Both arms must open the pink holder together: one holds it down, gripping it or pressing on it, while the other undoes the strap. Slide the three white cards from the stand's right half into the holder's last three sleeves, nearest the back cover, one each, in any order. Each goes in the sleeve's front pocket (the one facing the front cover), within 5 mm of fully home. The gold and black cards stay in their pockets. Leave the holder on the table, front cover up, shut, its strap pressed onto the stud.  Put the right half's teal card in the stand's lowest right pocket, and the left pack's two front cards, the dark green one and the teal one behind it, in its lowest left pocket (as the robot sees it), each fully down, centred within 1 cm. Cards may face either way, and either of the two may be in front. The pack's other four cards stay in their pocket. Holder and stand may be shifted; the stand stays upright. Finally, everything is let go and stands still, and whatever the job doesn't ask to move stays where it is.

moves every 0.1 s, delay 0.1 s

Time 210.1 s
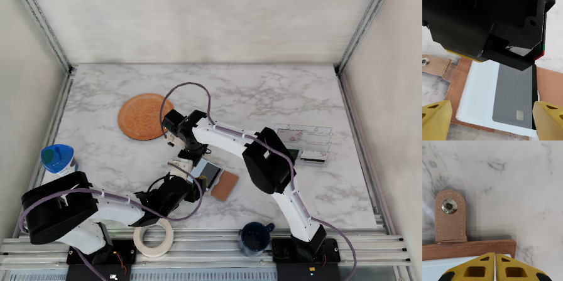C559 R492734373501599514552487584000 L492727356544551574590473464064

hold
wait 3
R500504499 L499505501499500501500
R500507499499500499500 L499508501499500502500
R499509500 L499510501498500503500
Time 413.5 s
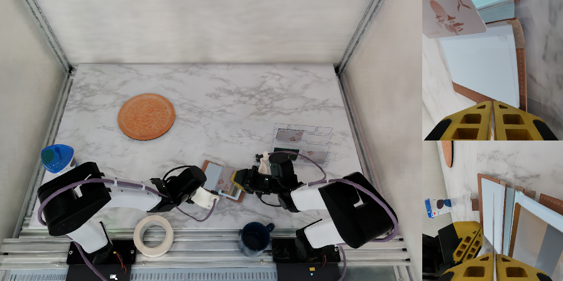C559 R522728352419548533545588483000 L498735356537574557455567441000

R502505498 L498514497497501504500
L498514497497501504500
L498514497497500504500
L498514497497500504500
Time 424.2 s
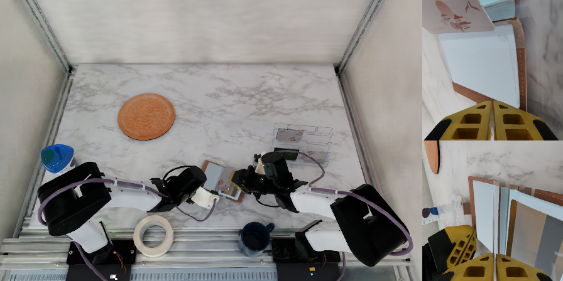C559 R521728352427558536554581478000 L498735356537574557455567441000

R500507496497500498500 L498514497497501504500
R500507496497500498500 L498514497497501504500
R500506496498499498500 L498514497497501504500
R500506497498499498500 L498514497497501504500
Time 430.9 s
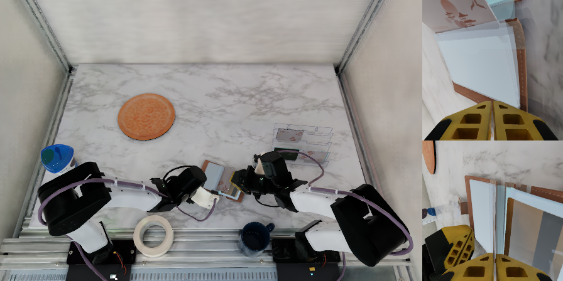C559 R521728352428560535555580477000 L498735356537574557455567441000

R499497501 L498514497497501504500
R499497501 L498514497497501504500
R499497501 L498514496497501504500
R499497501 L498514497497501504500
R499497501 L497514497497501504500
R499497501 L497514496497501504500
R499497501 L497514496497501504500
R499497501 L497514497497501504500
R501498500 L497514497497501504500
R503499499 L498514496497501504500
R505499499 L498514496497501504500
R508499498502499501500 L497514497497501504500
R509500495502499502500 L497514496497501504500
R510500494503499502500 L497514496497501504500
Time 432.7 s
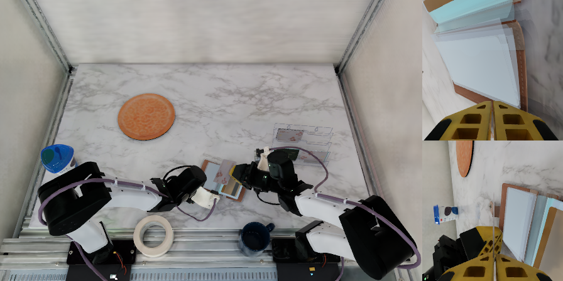C559 R520718354422546542546588490000 L498735356537574557455567441000

R515535485488500490500 L497514496497501504500
R515535485488500490500 L497514496497501504500
R513534485488500491500 L497514496497501504500
R511531485488500492500 L497514496497501504500
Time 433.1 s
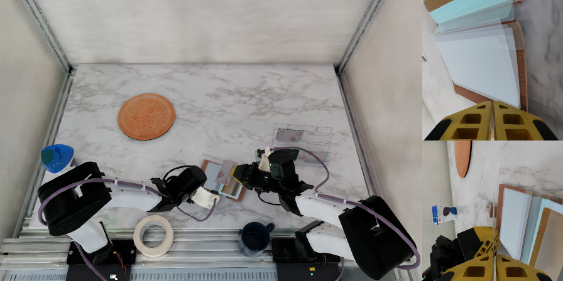C559 R521720354423547542547587489000 L498735356537574557455567441000

R509525487489500493500 L497514496497501504500
R506517491492500495500 L497514496497501504500
R504511494495500497500 L497514496497501504500
R502507496496500498500 L497514496497501504500
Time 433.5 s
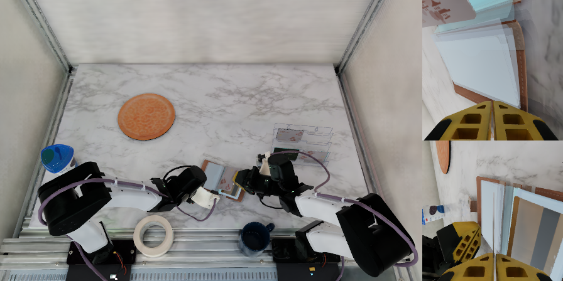C559 R523726351425554538552584483000 L498735356537574557455567441000

R501503497 L497514496497501504500
L497514496497501504500
L497514496497501504500
R499498501 L497514496497501504500
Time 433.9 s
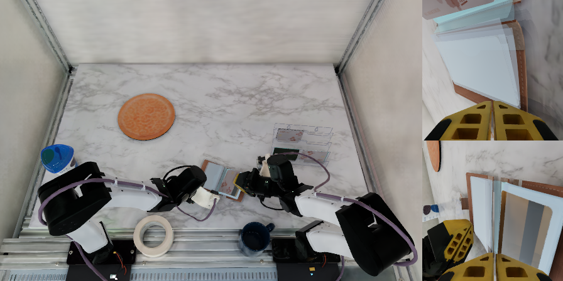C559 R524728350426557536553582480000 L498735356537574557455567441000

R499497502 L497514496497501504500
R499497502 L497514496497501504500
R499497502 L497514496497501504500
R499497502 L497514496497501504500
R499497502 L497514496497501504500
R499497502 L497514496497501504500
R499497502 L497514496497501504500
R499497502 L497514496497501504500
R499497502 L497514496497501504500
R498494503500500501500 L497515496497501504500
R498492504499499502500 L497516496497501505500
R498491504 L497516496497501505500
R496493504499498502500 L497516496497501505500
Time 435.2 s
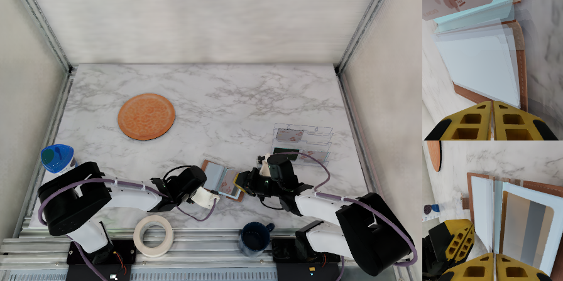C559 R524727351426556536553583480000 L498735356537574557455567441000

R494497503498498502500 L497516496497501505500
R493499503 L497516496497501505500
R492501505499499502500 L497516496497501505500
R493499505 L497516496497501505500
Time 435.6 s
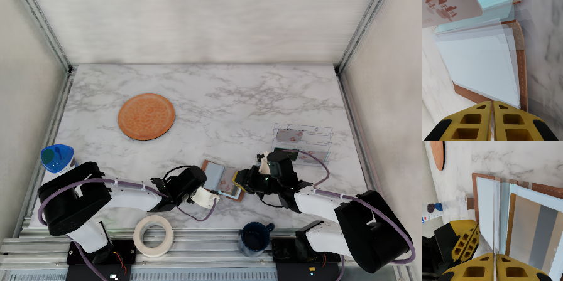C559 R523726351424556534552583480000 L498735356537574557455567441000

R493496505 L497516496497501505500
R494494504 L497516496497501505500
R495495504 L497516496497501505500
R496496503 L497516496497501505500
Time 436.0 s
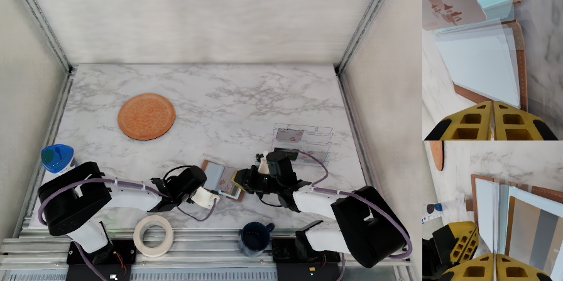C559 R523727352424555534552583480000 L498735356537574557455567441000

R496496503 L497516496497501505500
R496497502 L497516496497501505500
R497498501 L497516496497501505500
R498499500 L497516496497501505500
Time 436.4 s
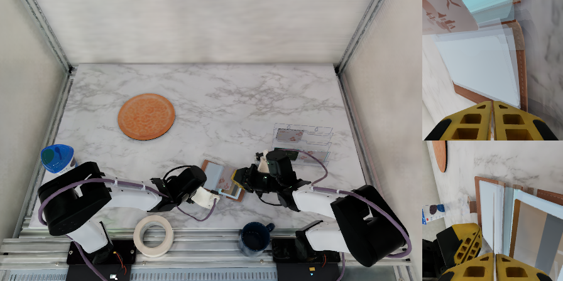C559 R522726353424554535550584480000 L498735356537574557455567441000

L497516496497501505500
L497516496497501505500
L497516496497501505500
L497516496497501505500
L497516496497501505500
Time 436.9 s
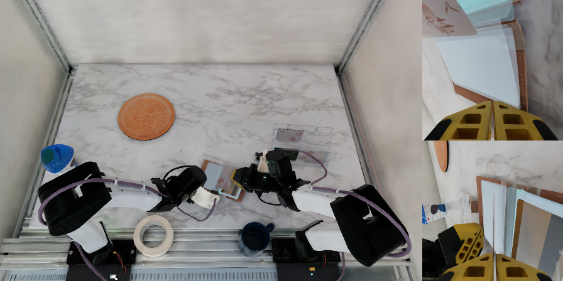C559 R522726353423554535550584480000 L498735356537574557455567441000

L497516496497501505500
R500502500 L497516496497501505500
R500504499 L497516496497501505500
R500504500 L497516496497501505500
R500504500 L497516496497501505500
R500505499 L497516496497501505500
R501506498 L497516496497501505500
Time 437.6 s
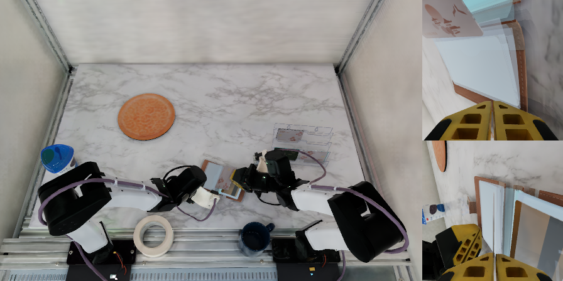C559 R521727353423554535550584480000 L498735356537574557455567441000

R501505498 L497516496497501505500
R502505497 L497516496497501505500
R503505496 L497516496497501505500
R503505496 L497516496497501505500
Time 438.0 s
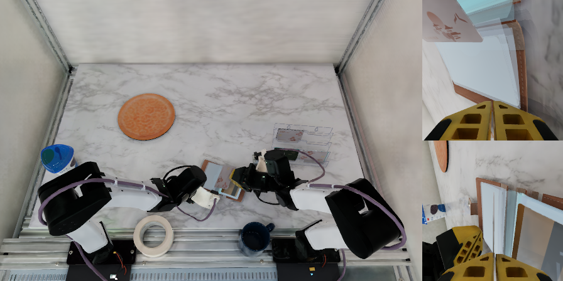C559 R521727354423553535550585481000 L498735356537574557455567441000

R503506495 L497516496497501505500
R503506495 L497516496497501505500
R503506496 L497516496497501505500
R502504497 L497516496497501505500
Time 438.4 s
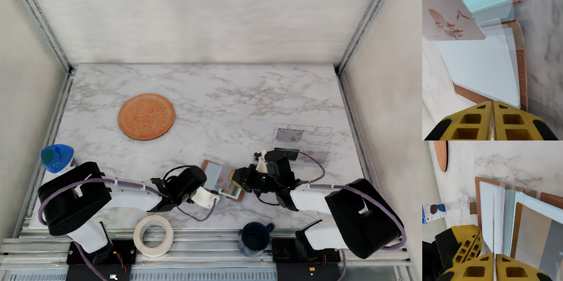C559 R521727353423553535550585481000 L498735356537574557455567441000

R501502499 L497516496497501505500
L497516496497501505500
L497516496497501505500
L497516496497501505500
L497516496497501505500
L497516496497501505500
L497516496497501505500
R501502500 L497516496497501505500
R501503500 L497516496497501505500
R502503500 L497516496497501505500
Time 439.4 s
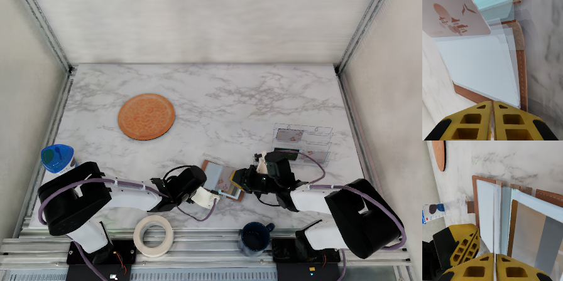C559 R521728353423553535550585481000 L498735356537574557455567441000

R502504499 L497516496497501505500
R502504499 L497516496497501505500
R502504499 L497516496497501505500
R502504499 L497516496497501505500
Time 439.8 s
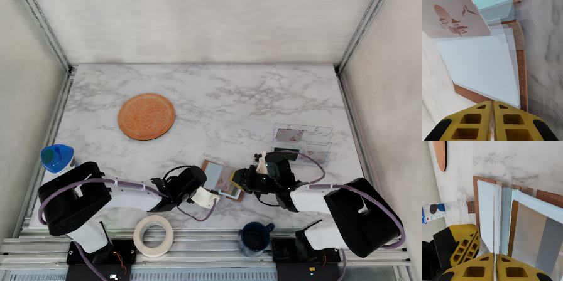C559 R521728353423553535549585481000 L498735356537574557455567441000

R502504499 L497516496497501505500
R502504499 L497516496497501505500
R502504499 L497516496497501505500
R502504499 L497516496497501505500
R502504499 L497516496497501504500
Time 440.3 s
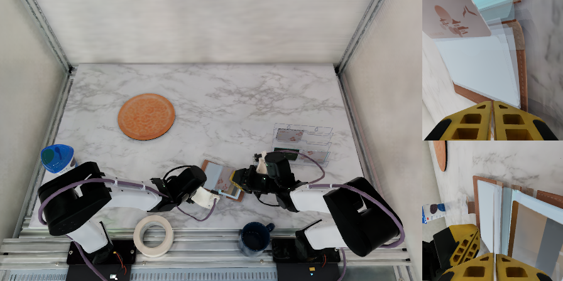C559 R521728353422553535549585481000 L498735356537574557455568441000

R502503499 L497516496497501505500
R502503499 L497516496497501504500
R502503499 L498516496497501504500
R502503499 L497516496497501505500
R502503498 L497516496497501505500
R502503498 L497516496497501504500
R501503498 L497516496497501504500
R502503498 L497516496497501505500
R501503498 L498516496497501504500
R502503498 L497516496497501504500
R501503498 L497516496497501504500
R501502498 L498516496497501504500
R501502499 L497516496497501504500
L497516496497501505500
L497516496497501505500
L497516496497501504500
L497516496497501504500
R499501500 L497516496497501504500
R498502501 L498516496497501504500
R496502501 L498516496497501504500
R495502503500499500500 L497516496497501504500
R494502504500499501500 L498516496496501504500
R493501504500498503500 L498516495496501504500
R492498506501498505500 L499516495496502504500
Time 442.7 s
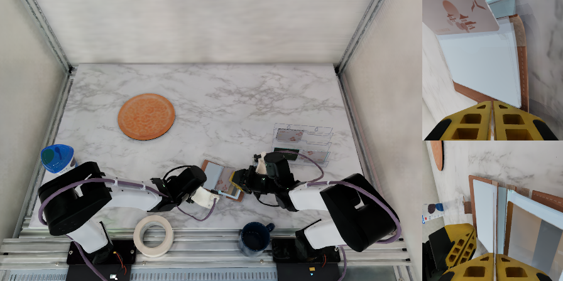C559 R521730353423553534550585480000 L497735356536574558455568441000

R491496507501497506500 L499515494496502504500
R492497506501498505500 L499516494496502504500
R500500500500500500500 L499516494496502504500
L499516494496502504500
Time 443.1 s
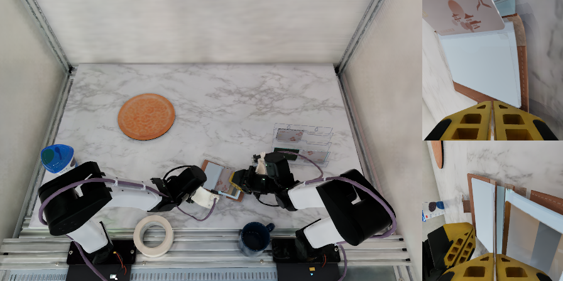C559 R520730353421552532548586481000 L497735356535574558455568441000

R502498500 L499516494496502504500
R502498501 L499516494496502504500
R501498501 L499516494496502504500
R501498502 L499516494496502504500
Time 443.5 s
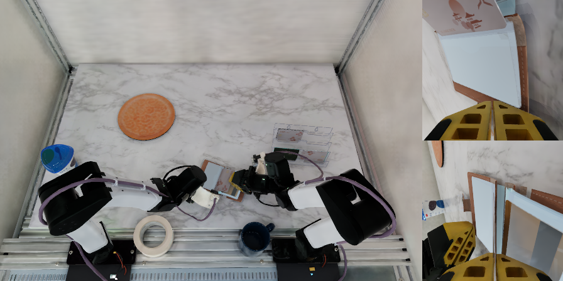C559 R521730352421552532549585481000 L497735356535574558455568441000

R500498502 L499516494496502504500
R500498502 L499516494496502504500
R502496501 L499516494496502504500
R505495500 L499516494496502504500
R506493500 L499516494496502504500
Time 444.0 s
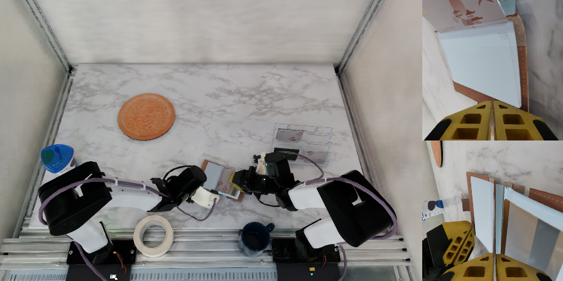C559 R521730352421553532549585481000 L497735356535574558455568441000

R506492500501502501500 L499516494496502504500
R503490502502503501500 L499516494496502504500
R499488504503504501500 L499516494496502504500
R494490506503504501500 L499516494496502504500
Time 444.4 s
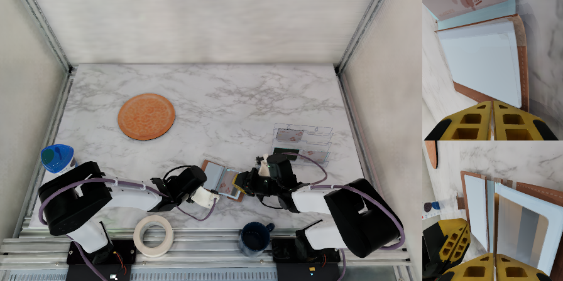C559 R523730351423555533551583479000 L498735356535574558455568441000

R491491508503504502500 L499516494496502504500
R491491508503504503500 L499516494496502504500
R493491508503503503500 L499516494496502504500
R494490508503502503500 L499516494496502504500
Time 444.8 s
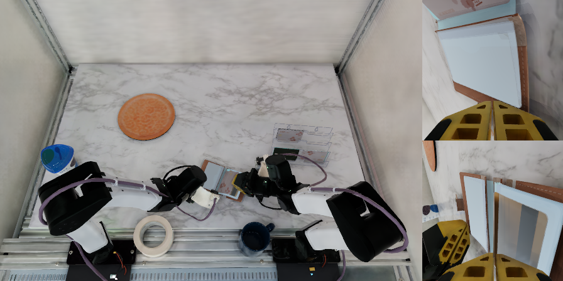C559 R523730351425556534552583477000 L497735356535574558455568441000

R494490508503502503500 L499516494496502504500
R494491508503502503500 L499516494496502504500
R494490508503502503500 L499516494496502504500
R494490508503501503500 L499516494496502504500
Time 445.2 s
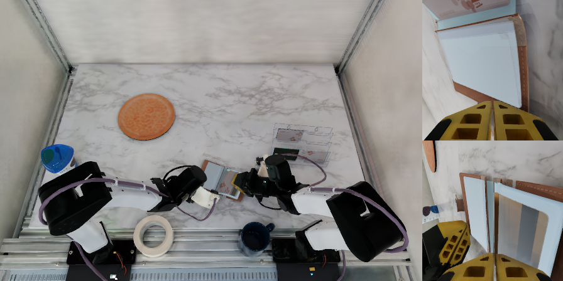C559 R523730351425557535552582477000 L497735356535574558455568441000

R495491507504501503500 L499516494496502504500
R495491507504500503500 L499516494496502504500
R495491507504500503500 L499516494496502504500
R496491506503500503500 L499516494496502504500
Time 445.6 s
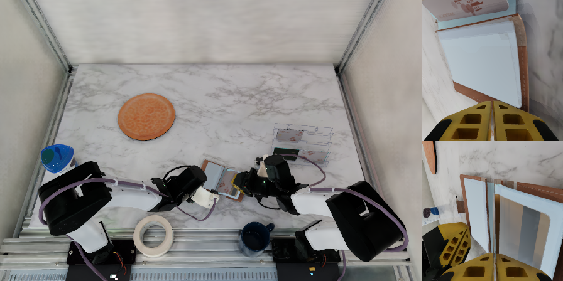C559 R522730351426557536551582476000 L497735356535574558455568441000

R496491505503499503500 L499516494496502504500
R496491504503499503500 L499516494496502504500
R496492504503499503500 L499516494496502504500
R497493503502499502500 L499516494496502504500
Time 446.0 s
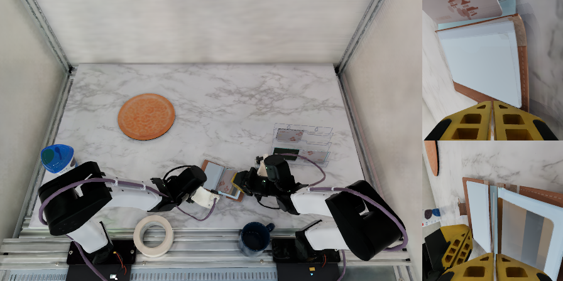C559 R522730352426556537551583477000 L497735356535574558455568441000

R498495502 L499516494496502504500
R498496501 L499516494496502504500
R498496501 L499516494496502504500
R498497500 L499516494496502504500
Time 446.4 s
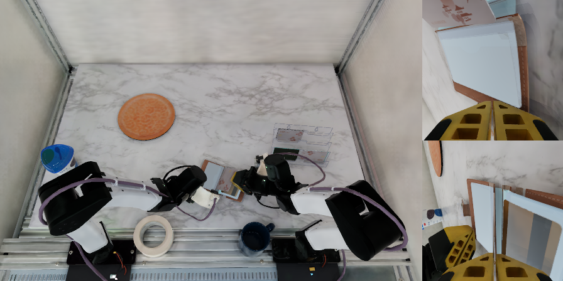C559 R522729353425555538550584478000 L497735356535574558455568441000

R499498499 L499516494496502504500
L499516494496502504500
L499516494496502504500
L499516494496502504500
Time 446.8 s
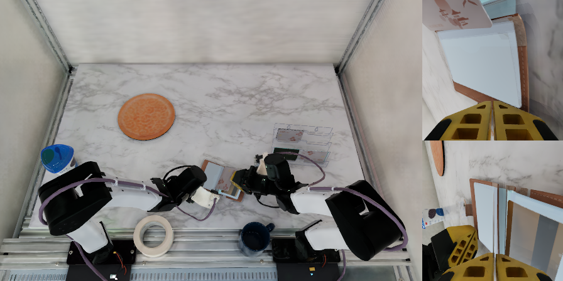C559 R522728353425554538550584479000 L497735356535574558455568441000

L499516494496502504500
L499516494496502504500
R500501500 L499516494496502504500
R500502500 L499516494496502504500
R500503500 L499516494496502504500
R500504500 L499516494496502504500
R500504500 L499516494496502504500
R500505500 L499516494496502504500
R500506500 L499516494496502504500
R500507500 L499516494496502504500
R500506499 L499516494496502504500
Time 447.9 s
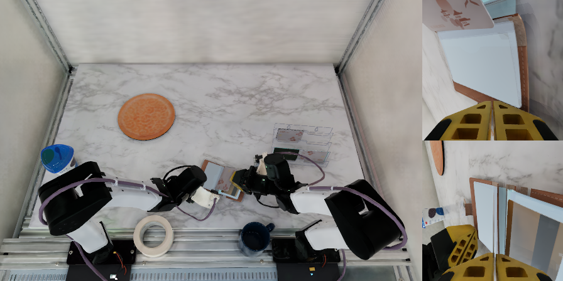C559 R521728353424554537550584479000 L497735356535574558455568441000

R500505499 L499516494496502504500
R501504499 L499516494496502504500
R501505498 L499516494496502504500
R501505498 L499516494496502504500
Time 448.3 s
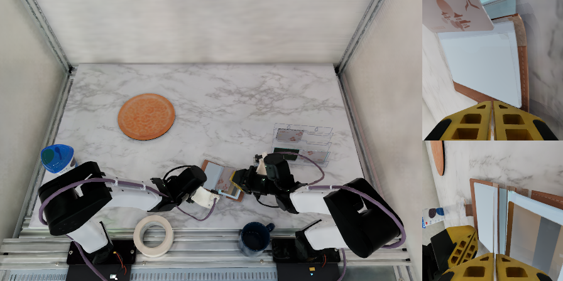C559 R521728353424554537549584479000 L497735356535574558455568441000

R501505498 L499516494496502504500
R502505497 L499516494496502504500
R502505497 L499516494496502504500
R502504497 L499516494496502504500
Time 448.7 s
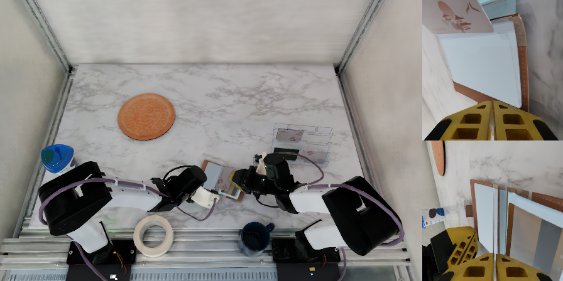C559 R521729353424553538549585480000 L497735356535574558455568441000

R501503498 L499516494496502504500
L499516494496502504500
L499516494496502504500
L499516494496502504500
